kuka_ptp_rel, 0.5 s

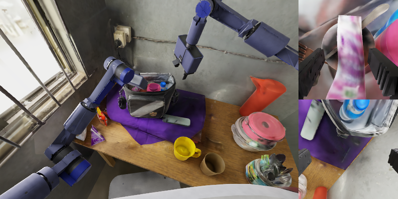R joints -2 68 20 -73 75 100 -53, 558 -234 370, 18 3 -98, 97 19 18, 81. L joints 34 116 -54 -65 -9 87 -15, 588 -16 274, 48 -32 -82, -56 -83 0, 45. Base. Head -8 50. Camera 47 -10 769, 65 -8 -76, -12 -99 1

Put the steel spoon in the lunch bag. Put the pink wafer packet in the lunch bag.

R: GRIP(81.8)
L: PTP_REL {A1 -2.52, A2 0.54, A3 -0.83, A4 -0.39, A5 -0.88, A6 3.14, A7 -0.46}
